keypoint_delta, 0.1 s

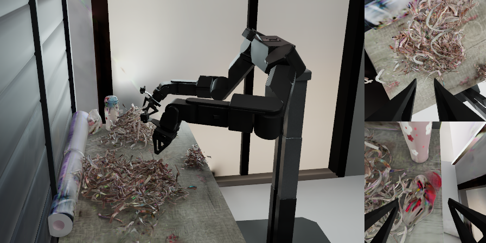R -205 769 2266, -64 76 -14, -22 -1 98, 99. L -83 621 1416, -35 93 12, 29 -1 96, 35. Camera 848, 0 34 94, 100 0 0

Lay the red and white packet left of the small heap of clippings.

R497524497503499498503504498 L500500500501500505498500496
